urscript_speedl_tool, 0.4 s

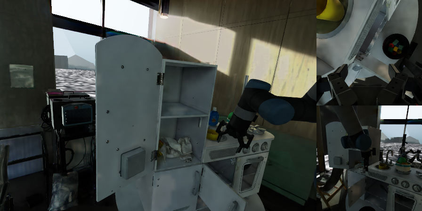R 338 296 636, -11 96 24, 76 24 -61, 77. Camera 780, 2 21 98, 100 -8 0

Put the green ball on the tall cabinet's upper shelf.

speedl(in_tool([0.150, 0.000, -0.110, 0.23, 0.18, -0.43]), a=5)
rq_move(25)
